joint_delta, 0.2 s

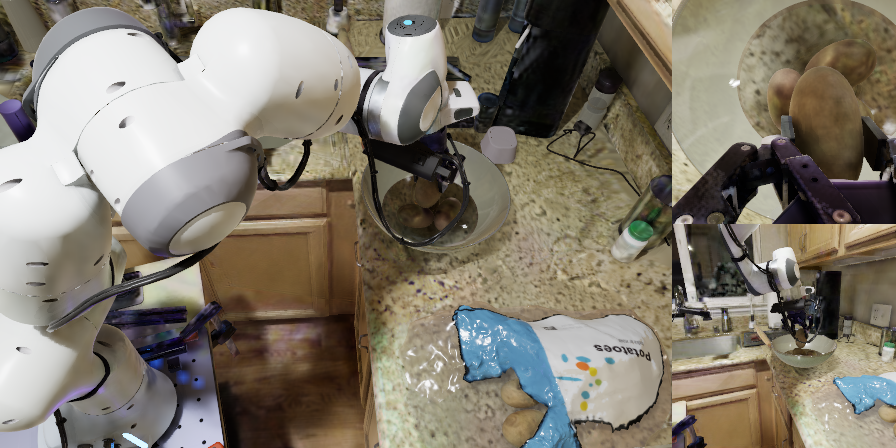R joints -26 23 49 -115 -36 139 9, 609 208 139, 22 -4 -97, -57 81 -16, 50. Camera 251 -358 863, 17 57 -80, 96 -29 0

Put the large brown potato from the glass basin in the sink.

R545425480437381588644460
